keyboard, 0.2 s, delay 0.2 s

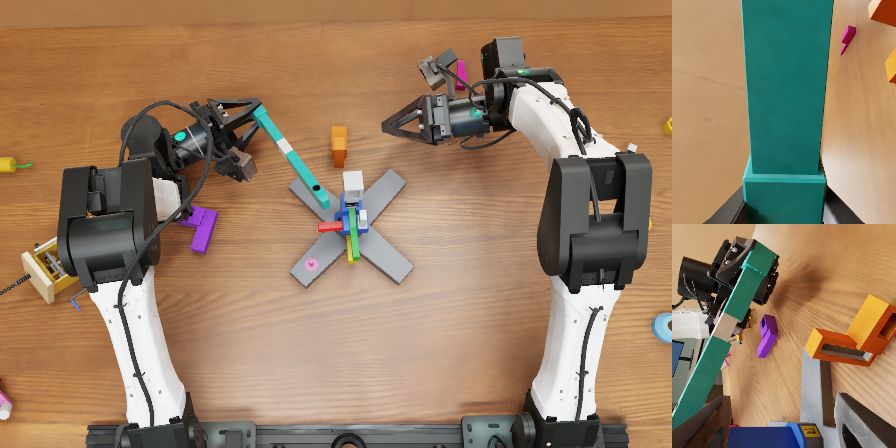R 92 784 440, -95 31 0, 29 88 37, 55. L -127 807 483, 85 -2 52, 15 97 -21, 30. Camera 913, 0 94 34, 100 0 0

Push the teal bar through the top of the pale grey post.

R> a3 f3 i6 q4 l3 L> r1 s1 x30
